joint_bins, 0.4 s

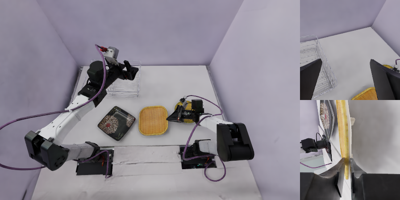R joints 2 74 20 2 -56 31, 206 -148 74, 31 84 -44, 5 -48 -88, 10. L joints -27 75 67 5 8 -15, 381 82 362, 83 -56 -5, -53 -81 26, 88. Camera -123 1 852, 52 -3 -85, -3 -100 2

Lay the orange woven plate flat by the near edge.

133 131 129 134 138 128 0 128 128 128 128 128 128 255
